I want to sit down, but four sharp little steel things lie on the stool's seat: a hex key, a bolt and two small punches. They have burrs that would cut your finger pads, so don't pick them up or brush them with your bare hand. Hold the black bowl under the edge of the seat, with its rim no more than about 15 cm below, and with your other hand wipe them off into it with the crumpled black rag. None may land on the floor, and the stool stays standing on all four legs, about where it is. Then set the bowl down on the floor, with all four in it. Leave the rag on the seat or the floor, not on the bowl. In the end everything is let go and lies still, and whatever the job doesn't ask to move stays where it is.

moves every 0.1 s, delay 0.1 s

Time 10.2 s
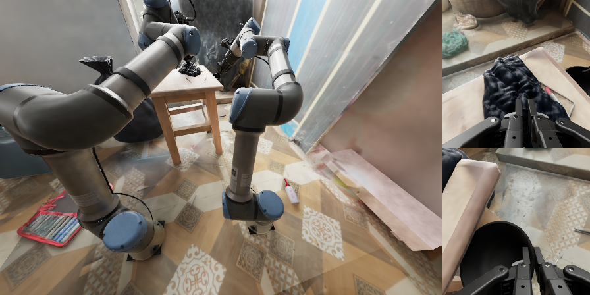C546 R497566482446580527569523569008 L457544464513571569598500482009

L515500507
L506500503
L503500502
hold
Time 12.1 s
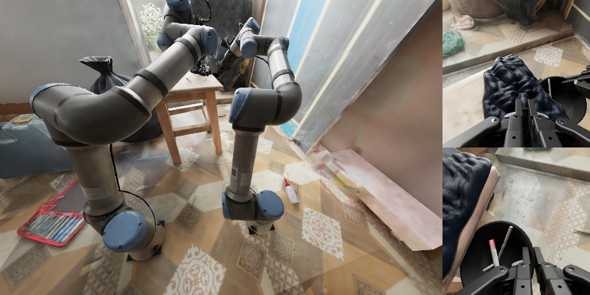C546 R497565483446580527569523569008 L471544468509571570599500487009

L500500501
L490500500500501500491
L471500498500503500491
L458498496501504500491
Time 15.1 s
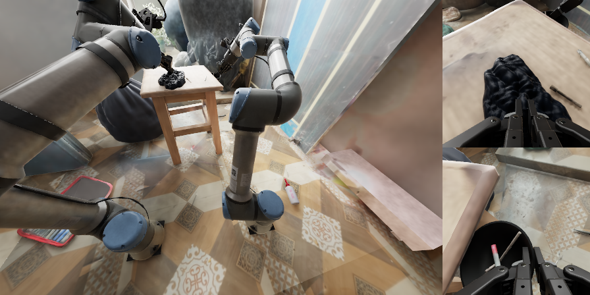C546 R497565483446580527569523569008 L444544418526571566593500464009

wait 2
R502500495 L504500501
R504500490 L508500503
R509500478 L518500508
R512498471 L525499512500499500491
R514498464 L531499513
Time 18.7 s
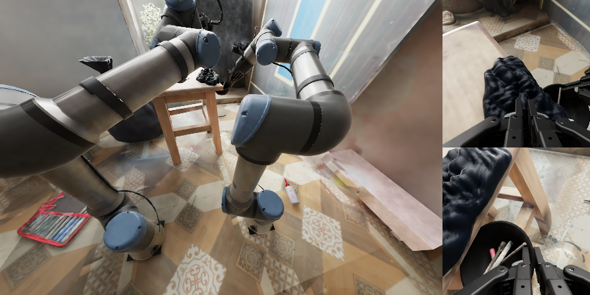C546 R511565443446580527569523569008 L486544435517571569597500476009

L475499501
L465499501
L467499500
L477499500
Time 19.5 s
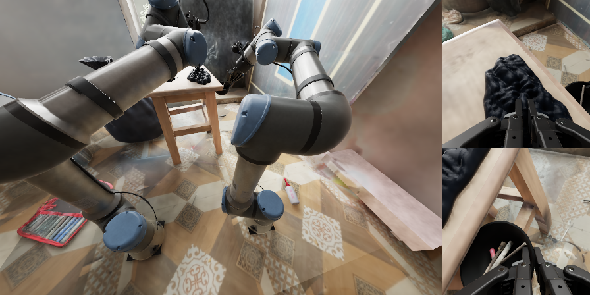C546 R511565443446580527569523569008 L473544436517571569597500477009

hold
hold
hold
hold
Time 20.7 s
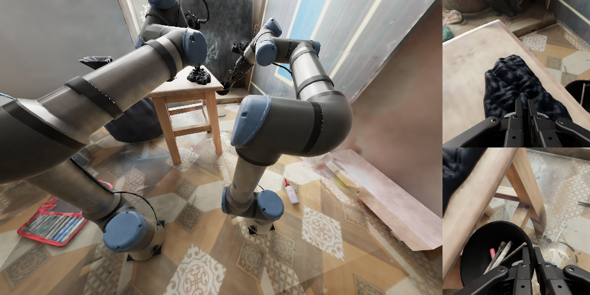C546 R513566444450581531569515571008 L473544436517571569597500477009

R519500506520500483492
R519499506520500483492
R515500505516500486492
R511500503512500490492
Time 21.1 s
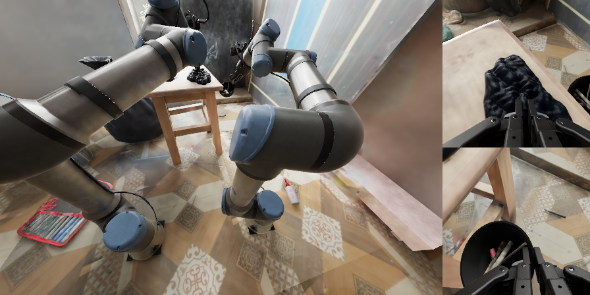C546 R520566447466579551569484571008 L473544436517571569597500477009

R505499501506500495492
R501500500503500498492
R499499499
R499500499
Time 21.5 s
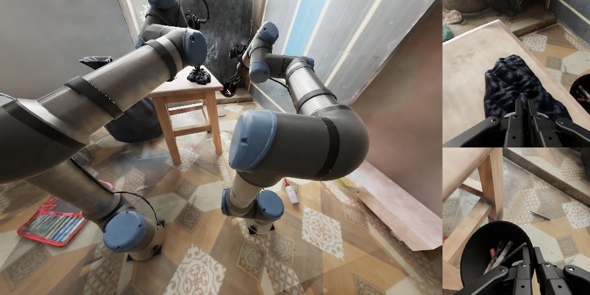C546 R522565448471577557568474569008 L473544436517571569597500477009

hold
hold
hold
R503504499498500501492 L500500500500500500526
R506508499497500503492 L500500500500500500526
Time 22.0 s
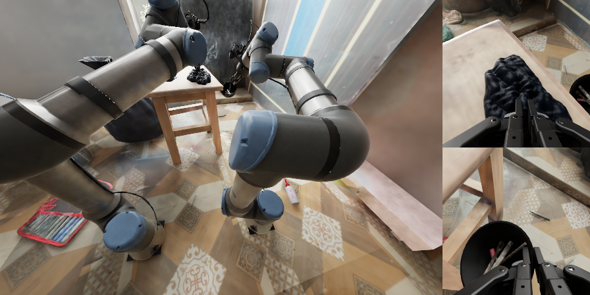C546 R521566447471577557568474569008 L473544436517571569597500477009

R516518498492500507492 L500500500500500500526
R522526497489500509492 L500500500500500500515
R532537495484501513492 L500496498
R537542494482501515492 L499491496
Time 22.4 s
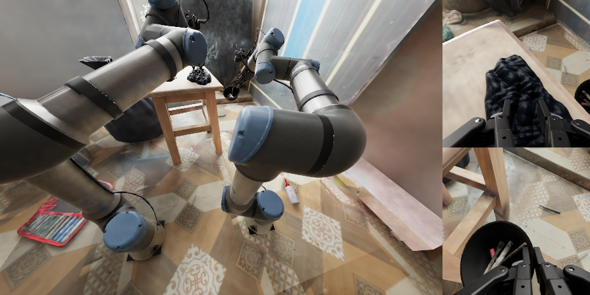C546 R527572446464580549570488571008 L473544436516571569597500477035

R542549493480501518492 L498480491
R541549493479501518492 L497473488
R542551493485501514492 L496467480
R544553493490502509492 L495466475
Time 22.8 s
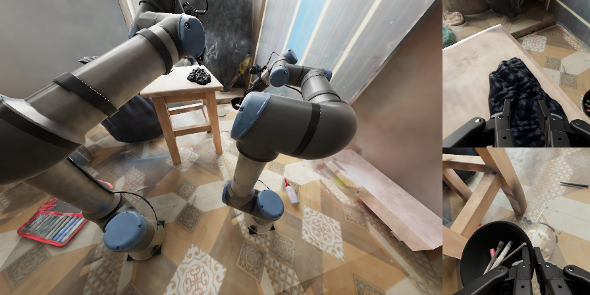C546 R542589443448580530570520569008 L472537433516571569597500477035

R545557491496502504492 L494467471
R546559491497502502492 L494469472
R546560490499502501492 L495478480
R547560490499502501492 L497484487
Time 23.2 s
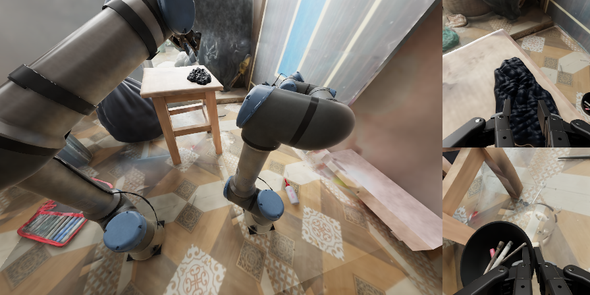C546 R558610440444579526570529565008 L470526423516571569597500477035

R546561490499503502492 L499493495
R546561490499503501492 L500496497
R546561490499503501492
R546560490
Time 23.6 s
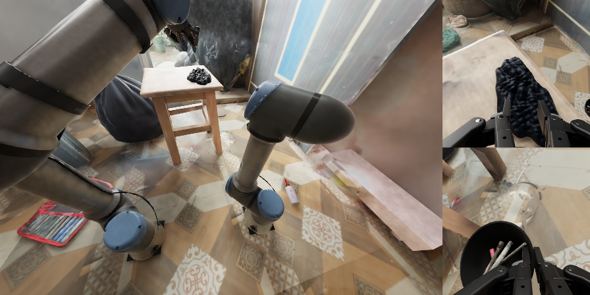C546 R574632436443578527572530563008 L469523421516571569597500477035

R544561491499502502492
R542562490
R530562493499502501492
R519560496
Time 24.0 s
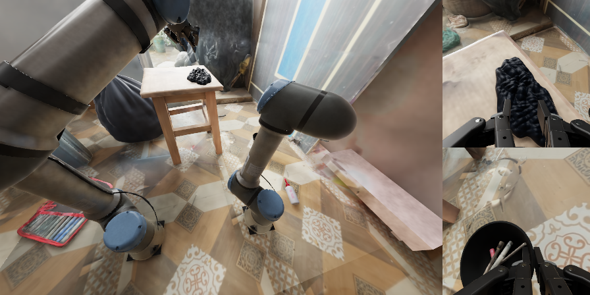C546 R590654433443577527573532561008 L469523421516571569597500477035

R506550499
R503542499
R500528499
R500520499
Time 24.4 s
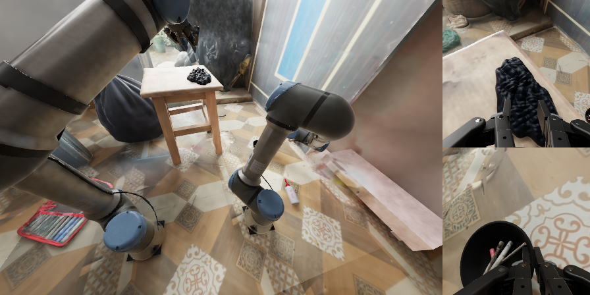C546 R593671432443578527573532560008 L469523421517571569597500477035

R501512500
R501511500
R501507500
R500504499
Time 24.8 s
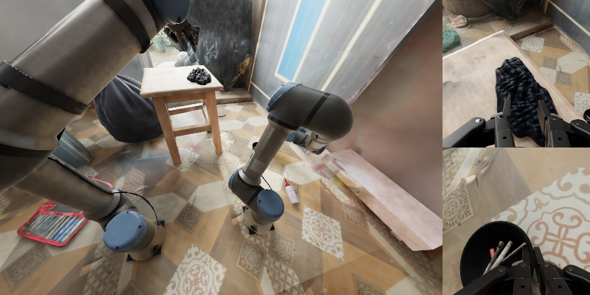C546 R593676432443578527573532560008 L469523421517571569597500477035

hold
hold
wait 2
R501500500500500500514
R500500500500500500509
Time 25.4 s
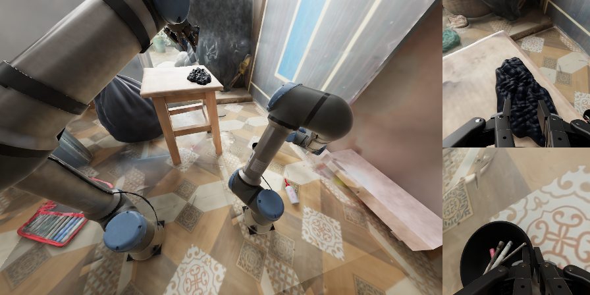C546 R593676432443578527573532560008 L469523421517571569597500477035

R500500500500500500509
hold
R503495499
R506491498
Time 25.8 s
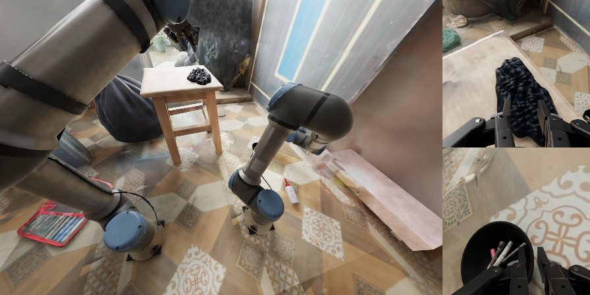C546 R593676432443578527573532560016 L469523421517571569597500477035

R510482496
R511478495
R512467495
R513461495
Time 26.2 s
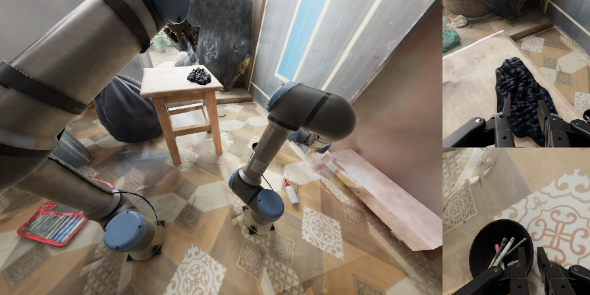C546 R596670431443577527573533560016 L469523421517571569597500477035

R513454495
R513454495
R509464496
R507475497
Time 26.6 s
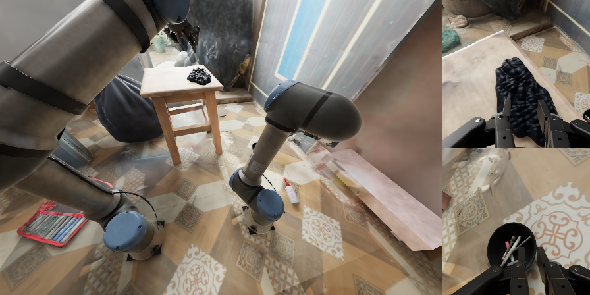C546 R600655429443578527573533560016 L469523421517571569597500477035

R503489499
R502494500
hold
hold
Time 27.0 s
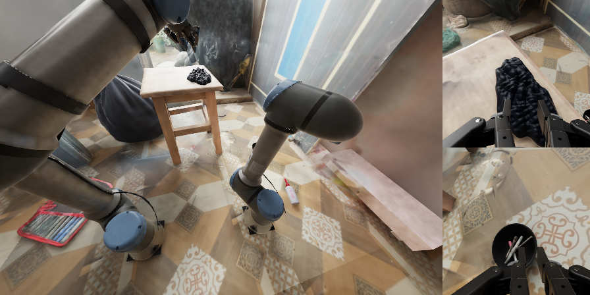C546 R602651428443578527573533560016 L469523421517571569597500477035

hold
hold
hold
hold
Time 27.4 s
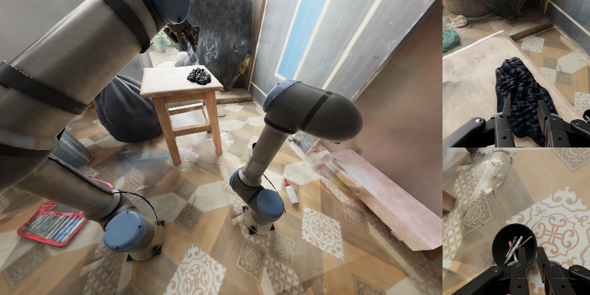C546 R602651428443578527573532560016 L469523421517571569597500477035

hold
hold
hold
hold
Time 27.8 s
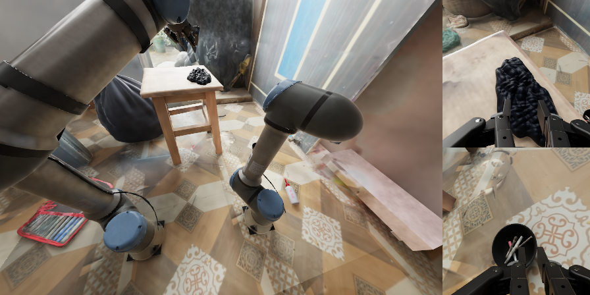C546 R602651428443578527573532560016 L469523421517571569597500477035

hold
hold
hold
hold
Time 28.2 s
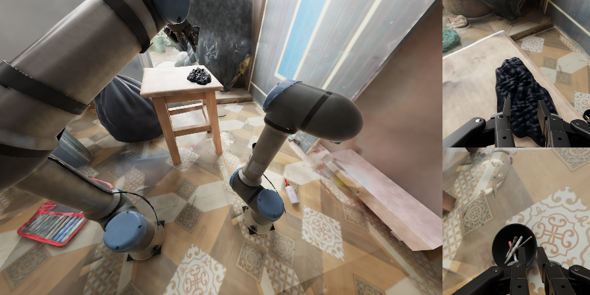C546 R602651428443578527573532560016 L469523421517571569597500477035

done
